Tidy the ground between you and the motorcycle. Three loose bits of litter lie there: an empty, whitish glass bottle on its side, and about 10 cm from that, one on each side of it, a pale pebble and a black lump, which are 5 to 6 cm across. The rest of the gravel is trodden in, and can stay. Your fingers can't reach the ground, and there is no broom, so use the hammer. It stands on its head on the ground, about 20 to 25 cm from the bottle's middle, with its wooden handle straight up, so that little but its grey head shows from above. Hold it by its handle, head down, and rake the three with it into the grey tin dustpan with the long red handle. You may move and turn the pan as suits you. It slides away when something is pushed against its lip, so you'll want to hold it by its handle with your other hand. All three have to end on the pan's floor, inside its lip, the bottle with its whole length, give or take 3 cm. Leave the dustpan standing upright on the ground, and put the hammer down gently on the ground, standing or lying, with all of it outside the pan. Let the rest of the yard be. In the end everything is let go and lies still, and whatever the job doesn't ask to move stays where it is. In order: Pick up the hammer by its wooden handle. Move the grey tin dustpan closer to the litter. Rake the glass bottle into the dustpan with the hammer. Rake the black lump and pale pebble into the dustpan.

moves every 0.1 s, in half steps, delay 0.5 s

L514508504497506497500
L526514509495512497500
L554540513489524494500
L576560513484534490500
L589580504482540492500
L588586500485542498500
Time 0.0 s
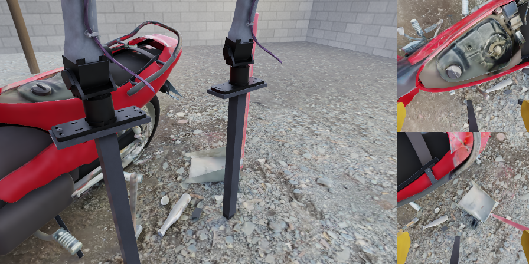C528 R498488511472588537579499562093 L392490423475589539579496561093

R510502502503508500500 L581594492487540501500
R521506506503514500500 L571598490489538502500
R538510509507528502500 L557602489490534504500
R554506513512542505500 L552608489491534505500
R566500517518550505500 L546610489493532507500
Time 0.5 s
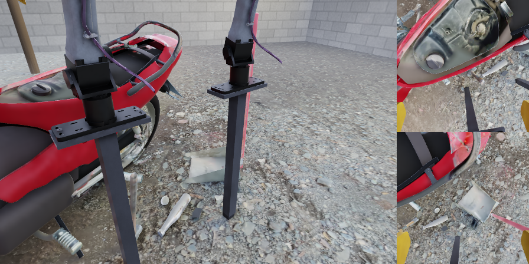C528 R498488511472588537579499562093 L407505426491594532589493544093

R568496523521556506500 L543610488495532507500
R569498527521558506500 L536612489498530507500
R569502530521558506500 L532614491498528507500
R571504528522560504500 L527618495498528507500
R572500527522560504500 L524618497498528507500
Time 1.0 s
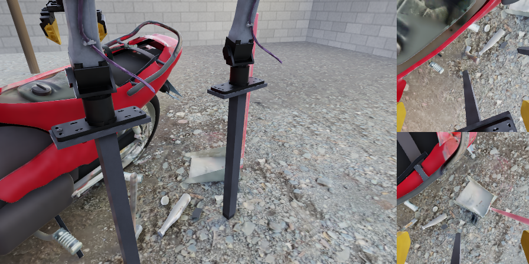C528 R505492511479589540587498550093 L422529421502598521597493523093

R573498529525560504500 L521622500498526507500
R576496529525560504500 L520626501498526507500
R575498527525560504500 L517628507500524506500
R575496527525560504500 L513628515504524507500
R575496527524560503500 L510628523507524507500
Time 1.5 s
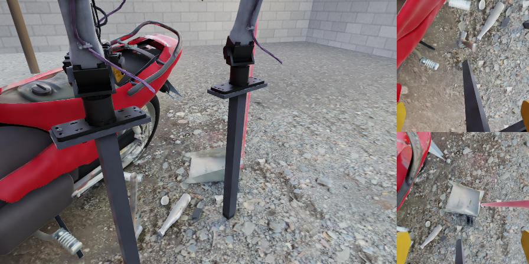C528 R518496514494586551598495519093 L431555415506599512600493507093

R576496526525560502500 L511628530508524509500
R575496524525562502500 L507628542512524508500
R577498523525562502500 L506630549514522507500
R577496523525560502500 L505626554515520508500
R577500523525560502500 L504622565518520508500
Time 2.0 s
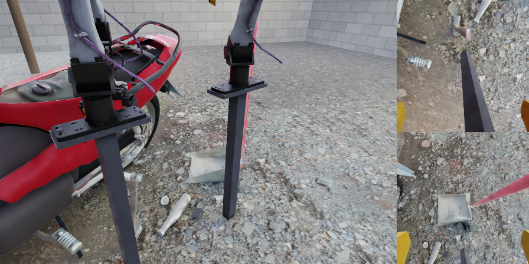C528 R532500517513582556599496484093 L437583409508600500599492493093

R564500521521550500500 L503600572519518507500
R554500519518542500500 L501578558515514505500
R536494514516530500500 L498542537511510504500
R523492511513520499500 L498518513504508504500
R515492508509514498500 L499506496500506503500
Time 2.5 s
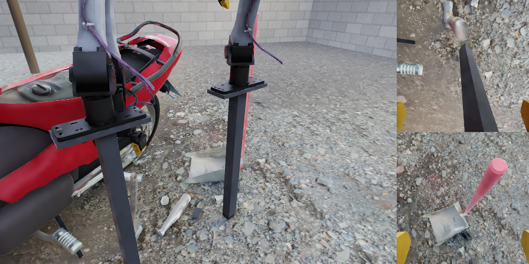C528 R546503519532577555587499452093 L441610408507599492598491481093

R512494508507510496500 L499504490497506503500
R511494506506510498500 L499504487494506502500
R510494505506508498500 L498504483494506502500
R508496503506506498500 L500504482493506501500
R505496503 L500504484493504501500
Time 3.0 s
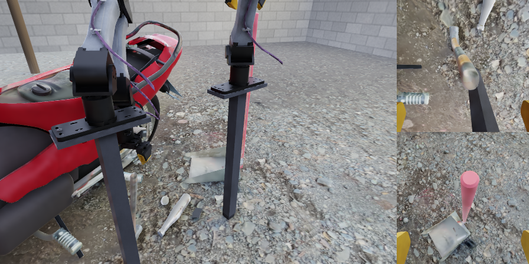C528 R551503521539574554579502439093 L441619418506600502597495477093

R504498502 L501502489
L501502492
L501502492
L501500492
L500500494
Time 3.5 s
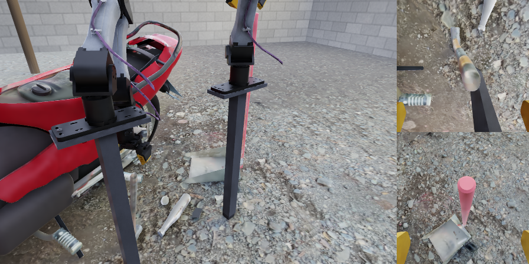C528 R552503521542573554577503437093 L441620418505600501597495475093

hold
hold
hold
hold
hold
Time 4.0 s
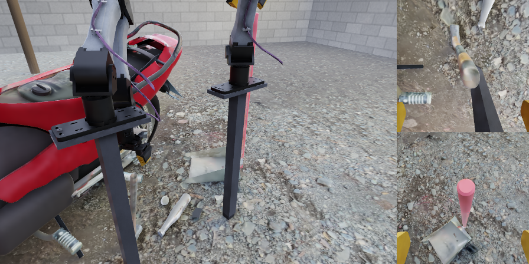C528 R552503521543572555577503436093 L441620416505600500597495474093

R505510506 L501516501503500503500
R513522515 L503532500501500504500
R520534525 L504558499502498509500
R519538534 L504574510508496512500
R516542542500492503493 L500578518513494512487
R514542546500490503493 L497574527516492512488
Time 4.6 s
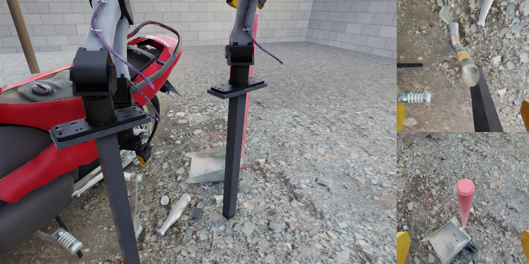C528 R553503521543572554577503436093 L441620416505600499596495474093

R511538546501488501486 L492568531518492514478
R510536547501488501490 L494566532518492514484
R509532546501488501481 L493558528518492514481
R509532546501488501486 L493550522516492512488
R509532543501488501479 L494530521514492509460
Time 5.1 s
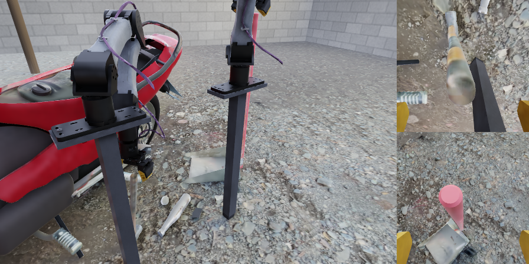C528 R559511524546572552573502432087 L442635411499600493596499471082

R507532542501490501486 L496512522512492505460
R501522534501490501482 L497502524513492502461
R494512527501490501489 L499500523511494501478
R490504516501490501494 L500500521511494501478
R492504512500490503500 L503500521511494498478
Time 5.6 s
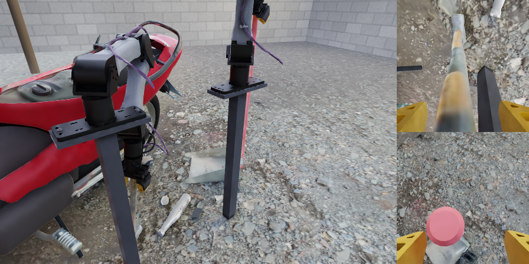C528 R564518530545572552574502433057 L441647412492600496595507471039

R491506511499492501500 L503500519510494499490
R492506509499492501500 L502500517509494498490
R491508508499492501500 L503500516509494498490
R493506507499494501500 L503500516509496498490
R496506504 L503500516507498499490
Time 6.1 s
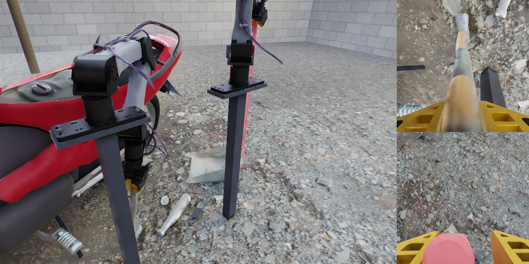C528 R565520533545572553574503433040 L440647412490599497595509472022

R497502503 L502500514506500498490
L502500514
L502500514
L502500514
L502500514
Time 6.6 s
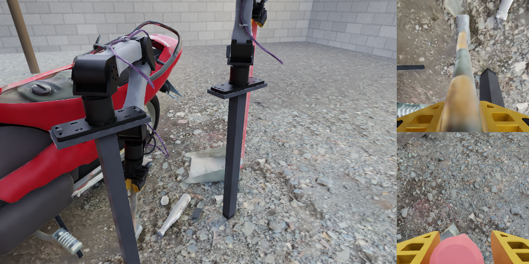C528 R564521534543572554577503436040 L440647413490599498596509474022

L502500514
L502500514
L502500514
L503500513
L502500511
L502500511
L502500511
L502500511
L501500510
L501500507
L501500504
hold
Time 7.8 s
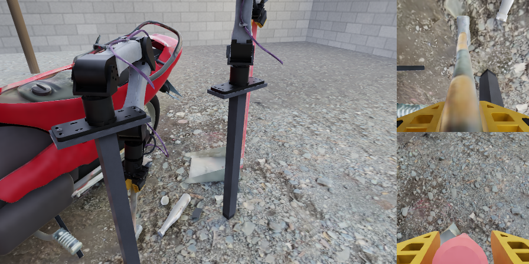C528 R564521534542572554577503436040 L441647413490599499596509474022

hold
hold
R499500501500500500486 L500500500500500500514
R497500503500500500486 L500500500500500500510
R497500503500500500466 L500500497499500501515
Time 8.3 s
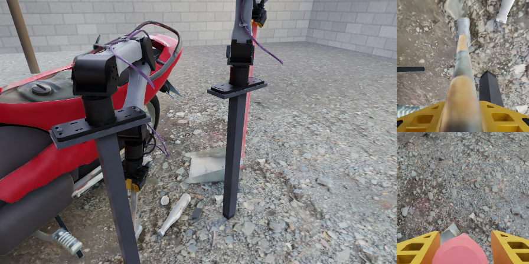C528 R564521534542572554577503436040 L441647413490600500596509474022

R499500501500500500473 L494498463484498503505
R500500500500500500478 L491498439476498506500
R500500500500500500478 L491498439476498506500
R500500500500500500478 L492498440476498506500
L492498440476498503500
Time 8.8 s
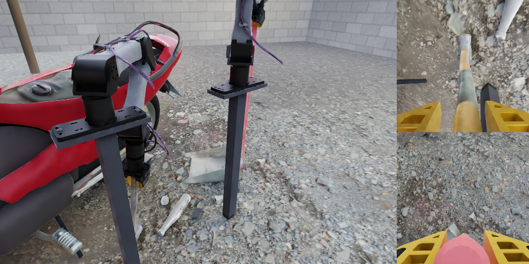C528 R564521534542572555577503436023 L442647423492599512596511475034

L494500454479498503500
L496500471484498503500
R500494500 L501500492489498502500
R500490500 L502500506494498502500
R500480500 L502500511
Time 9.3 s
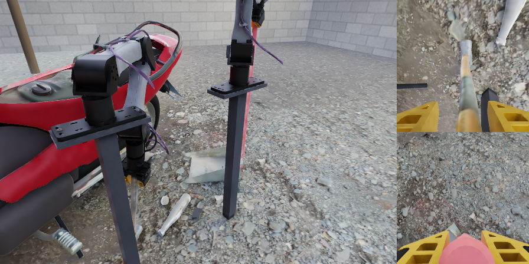C528 R564521534542572555577503436023 L442647420492599508596510474037

R500468500 L502502514
R499456499500500503490 L502502514
R499442499 L501502513
R499432501504498502490 L501502513
R497422508508496501490 L502502514
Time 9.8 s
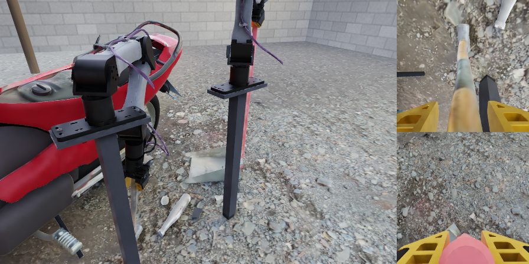C528 R564521534542572555577503436023 L441647416491600502596509474037

R493418517511490498490 L501500513
R488416526516484497490 L501500507
R484422536519478497490
R477426547521470497490
R472428559523462499490
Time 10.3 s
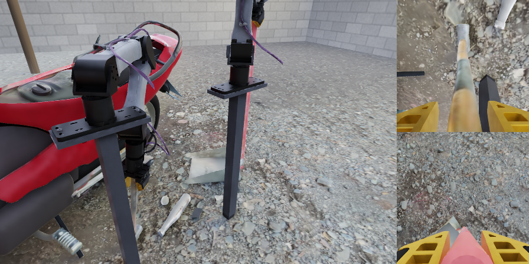C528 R563520533539578549577502436023 L442647417491600501596509474037

R466430567523456499490
R463432576524450500490
R457434584524444500490
R451434586524440500490
R448434586524436500490
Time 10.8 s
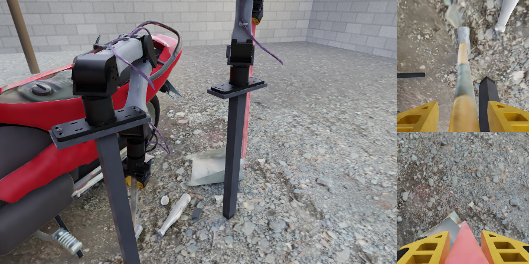C528 R560518534534580550582500443023 L442647418491600501596509475037

R444434584524432500490
R441434581525430502490
R436434573525430502490
R431434564525430502490
R426434552524432500490
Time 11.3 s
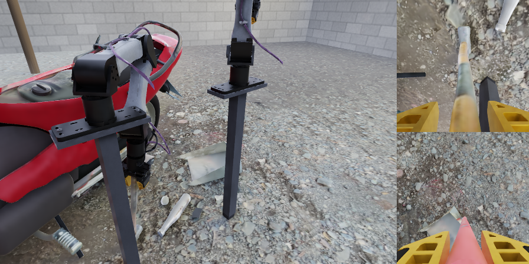C528 R555518544519580556594503465023 L442647418490600501596510475037

R425434542523434501490
R422434529523438501490
R415436519521440500490
R416436508521444500490
R419440502520448501490
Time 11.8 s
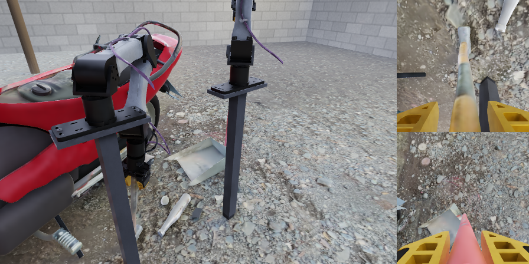C528 R547518555497580560600506496023 L442647418490600501596510475037

R431444497517456501490
R439448495515460502490
R449450494514466501490
R457452493513470502490
R462454493513474502490
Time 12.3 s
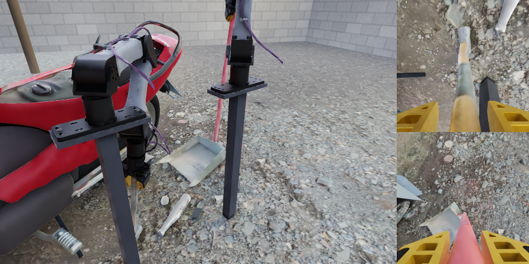C528 R537517558482578560598507520023 L442647418490600501596510475037

R465454494513478502490
R468456494513480502490
R469456495511480501490
R469456495511480501490
R471456494511480501490
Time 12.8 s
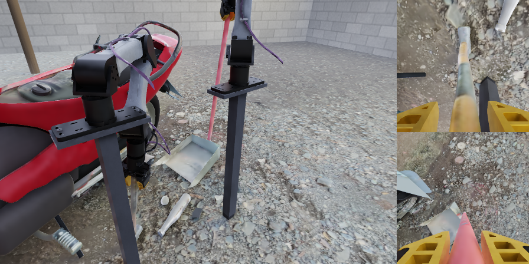C528 R532516558476577559595507529023 L442647418490600501596510475037

R473456494511482504490
R482460497511486504490
R490462501511492504490
R493464504511498504490
R497466505510502505490
R498468507511504506490
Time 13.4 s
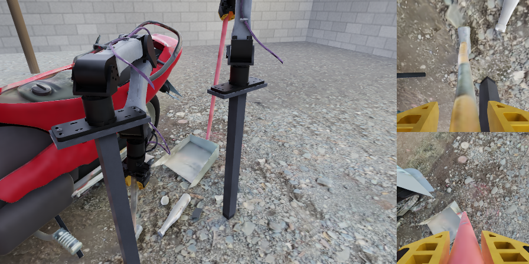C528 R529515557473577558594507535023 L442647418490600501596510475037

R498470510511504506490
R498472513509506508490
R498474513509506508490
R496478514508504509490
R495480512508504509490
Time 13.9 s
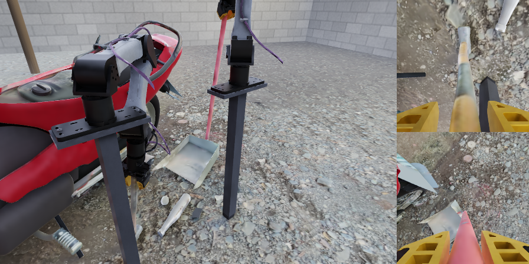C528 R528514555471577556591505540023 L442647418490600501596510475037

R493482514508502509490
R493482514507502507490
R495484512508500506490
R498488510505500503490
R501494507
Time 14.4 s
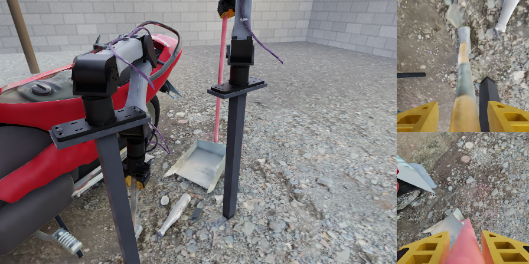C528 R529513555473577557592504539023 L442647418490600501596510475037

R504498504
R506504500
R506508498
R506510495
R506512495
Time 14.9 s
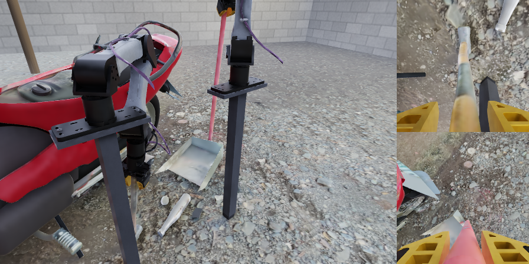C528 R527510557469574560592508538023 L442647418490600501596510475037

R506512495
R505510493
R503510495
R503510495
R500508494
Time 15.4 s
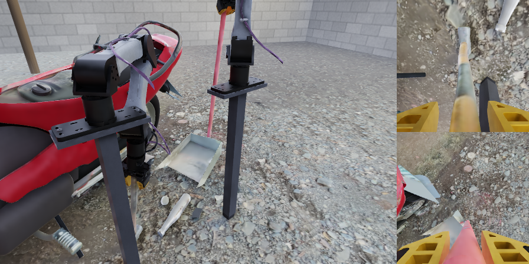C528 R527509558469573561592507538023 L442647418490600502596510475037

R499506496
R499506496
R499504499
hold
hold
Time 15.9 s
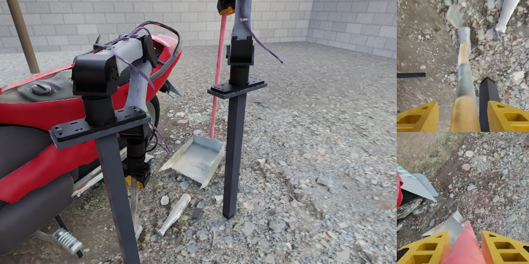C528 R528510557471574561592505538023 L442647418490600502596510475037

hold
hold
hold
R499502496 L499500496
R499502490 L498500494
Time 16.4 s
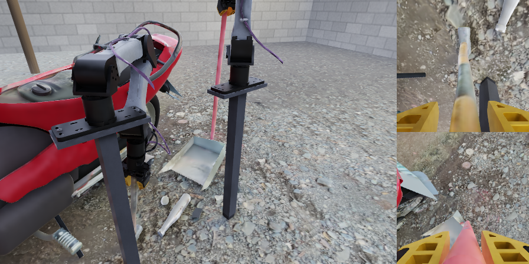C528 R528510557471574560592506538023 L442647418490600502596510475037

R498502480501498501490 L496500490
R496504471 L495500486
R494506460501496501490 L494500481
R493512456499494501490 L494500478
R491518457497494503490 L496498477
R491524457496492501490 L496498477
R491528454496492501490 L496496477
R493528453494492502490 L496496477494500500500
R493528453496494504490 L494496476493500501500
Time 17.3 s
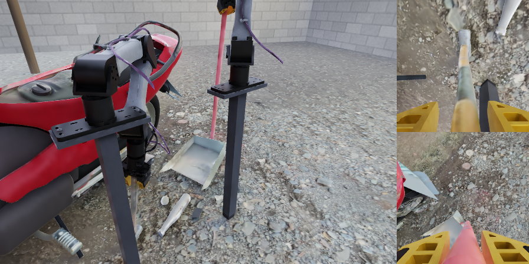C528 R528508553471573561592505538023 L442647418491600503596510475037

R493528453496494504490 L496498480
R491528454497492503490 L497500487
R490530458497492503490 L496500490
R491532460497492503490 L498500491
R492534461496492504490 L499500493
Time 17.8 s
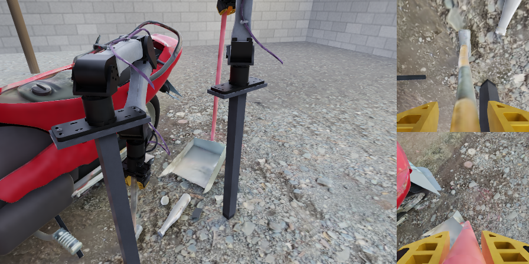C528 R527509547470574561591504540023 L442647418491600503596510475037

R492538467496494504490 L498500494
R492538473496494504490 L499500496
R491538481497494503490 L499500496
R491534492497494503490 L499500496
R488532508 L499500496
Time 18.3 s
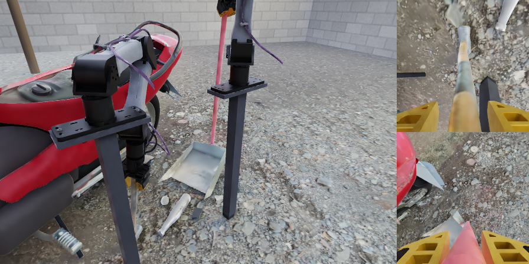C528 R527511540469573560591504542023 L441647416491600502596510474037

R485528519 L499500496
R482532534501496501490
R479538548
R474544558501498501490
R475544562
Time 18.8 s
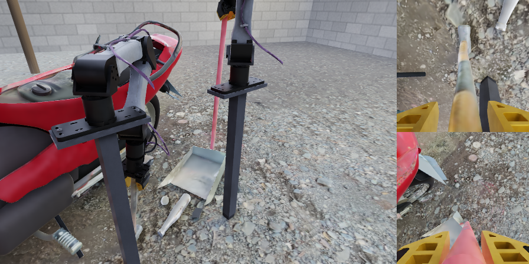C528 R526514537468575559590505542023 L441647416491600502596510474037

R480542555
R485542553
R493540543496504498490
R495538537496506496490
R498534525496506496490
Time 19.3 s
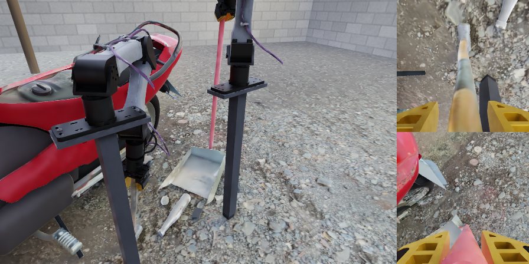C528 R523516543466572560589504545023 L441647416490600501596510474037

R500532518496506496490
R505532517496506496490
R506532516493506495490
R506532516493506495514
R506532516493506495507
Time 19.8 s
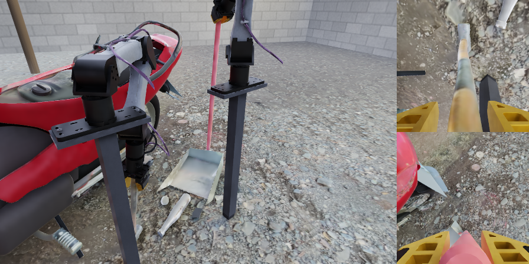C528 R520518549465571561589505546023 L441647416490600501596510474037

R505530512495504494506
R509554492485502492500
R510568481478502490500
R511562479479502489500
R511552477484502490500
R510542475485502492514
